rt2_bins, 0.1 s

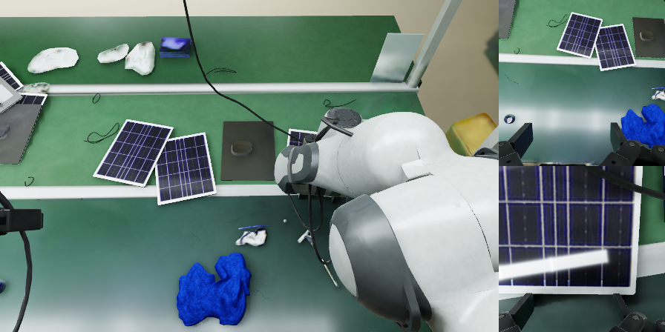R 604 -206 9, 4 -1 -100, -17 -99 0, 88. L 345 336 407, 45 -2 -89, 3 -100 4, 88. Camera 115 -12 877, 57 -1 -82, -1 -100 0

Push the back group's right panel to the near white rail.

0 126 129 129 129 129 122 0 128 128 128 128 128 128 2
